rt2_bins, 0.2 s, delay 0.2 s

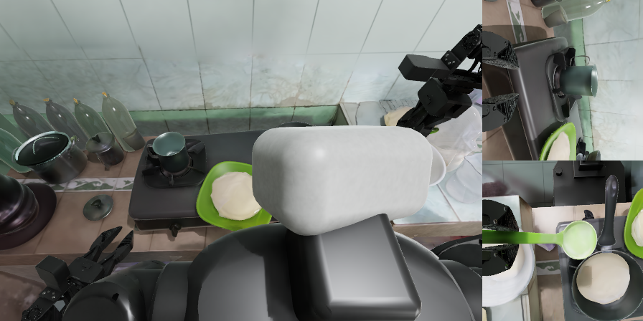R 380 -326 440, 1 13 -99, 100 -4 0, 16. L 217 424 227, 90 -29 -33, -31 -95 0, 34. Camera -25 88 908, 59 0 -81, -1 -100 0

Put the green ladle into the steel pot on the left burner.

0 153 124 132 113 108 138 255 128 128 128 128 128 128 157
